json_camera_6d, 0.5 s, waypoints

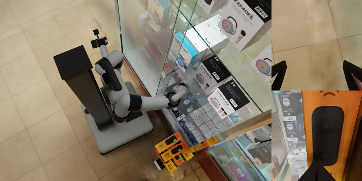R 428 -107 1637, 1 34 94, 86 -48 16, 0. L -319 -420 2013, -19 -23 95, 94 -31 11, 89. Base. Camera 1554, 0 -34 -94
{"right": {"position": [0.428, -0.107, 1.637], "rotation": [-0.502, -0.813, 0.296, 0.865, -0.476, 0.160], "gripper": 0.000}, "left": {"position": [-0.319, -0.420, 2.013], "rotation": [-0.270, -0.922, -0.277, 0.944, -0.311, 0.114], "gripper": 0.089}, "base": [0.000, 0.000, 0.000]}

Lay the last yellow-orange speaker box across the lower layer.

{"right": {"position": [0.449, -0.120, 1.641], "rotation": [-0.498, -0.814, 0.299, 0.860, -0.508, 0.052], "gripper": 0.000}, "left": {"position": [-0.319, -0.420, 2.013], "rotation": [-0.271, -0.922, -0.278, 0.943, -0.311, 0.114], "gripper": 0.089}, "base": [0.000, 0.000, 0.000]}
